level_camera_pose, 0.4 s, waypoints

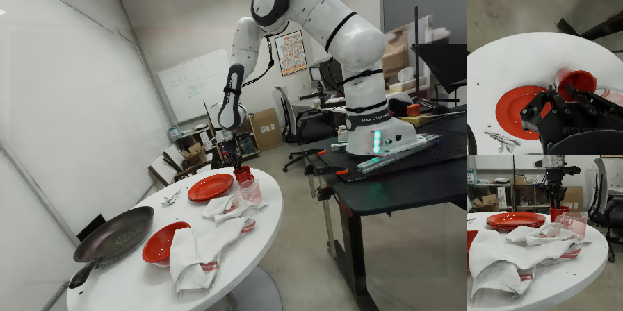R -87 351 863, 2 100 -4, 54 -4 -84, 32. Camera 428, -9 30 95, 95 30 0
R478588466502600496554496416032

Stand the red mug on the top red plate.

R478590466502600498554498416032
